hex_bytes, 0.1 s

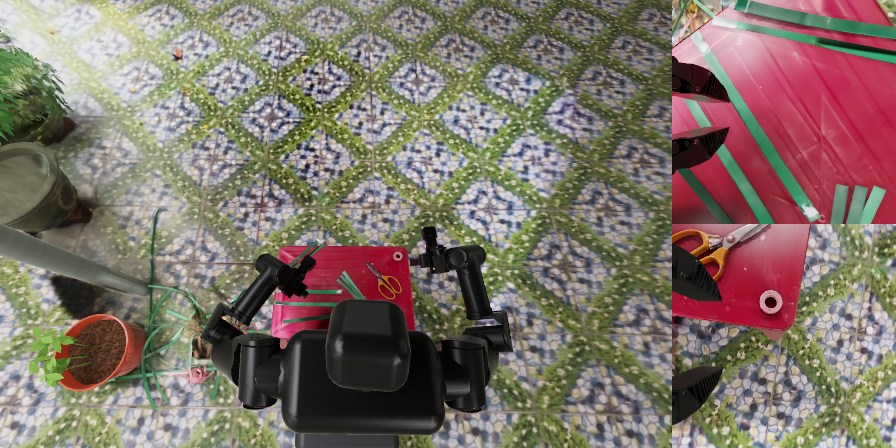R 365 1263 388, -4 96 26, 99 0 16, 67. L -152 1346 271, 6 100 1, 82 -4 -57, 26. Camera 1399, 0 91 41, 100 0 0

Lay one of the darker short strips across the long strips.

80080080080080080047685485380D80B80A710B98
